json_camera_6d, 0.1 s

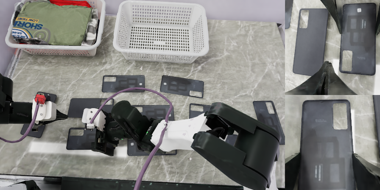R -154 139 696, -91 18 38, 1 -89 45, 76. L -236 64 636, 84 8 54, 8 96 -27, 1. Camera 702, 0 -46 -89
{"right": {"position": [-0.154, 0.139, 0.696], "rotation": [-0.424, -0.416, -0.804, 0.011, -0.891, 0.455], "gripper": 0.076}, "left": {"position": [-0.236, 0.064, 0.636], "rotation": [0.543, -0.264, -0.797, 0.076, 0.961, -0.267], "gripper": 0.001}}

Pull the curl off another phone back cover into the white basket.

{"right": {"position": [-0.153, 0.141, 0.697], "rotation": [-0.436, -0.421, -0.795, 0.010, -0.886, 0.463], "gripper": 0.063}, "left": {"position": [-0.238, 0.058, 0.634], "rotation": [0.519, -0.289, -0.804, 0.089, 0.954, -0.286], "gripper": 0.000}}
